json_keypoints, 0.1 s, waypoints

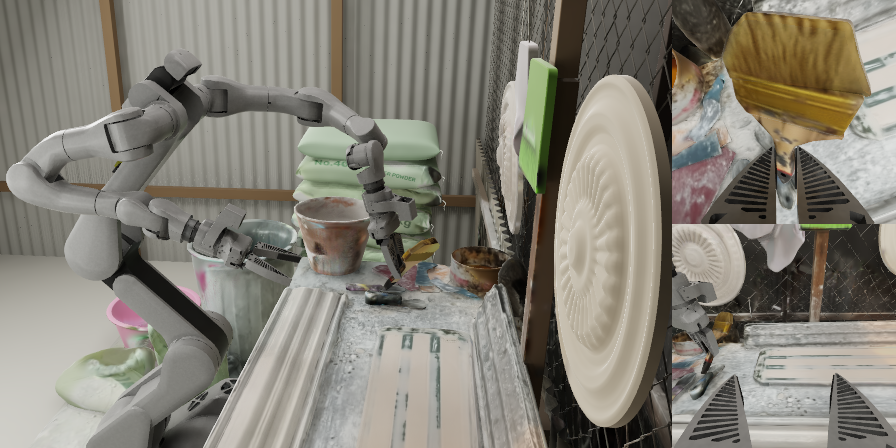R 343 -258 217, 94 -1 -35, -1 -100 -1, 118. L 596 -15 117, 29 -3 -96, -38 -92 -9, 25. Camera 608 -1699 865, -10 93 -34, 99 11 0
{"right": {"points": [230.3, -256.9, 258.4, 343.5, -188.7, 217.0, 342.0, -327.0, 216.0]}, "left": {"points": [561.2, -11.8, 232.0, 587.8, -36.1, 115.4, 604.7, 5.3, 119.2]}}

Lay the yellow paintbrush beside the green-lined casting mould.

{"left": {"points": [549.2, -27.2, 227.3, 574.0, -50.5, 110.6, 585.6, -13.5, 112.2]}}
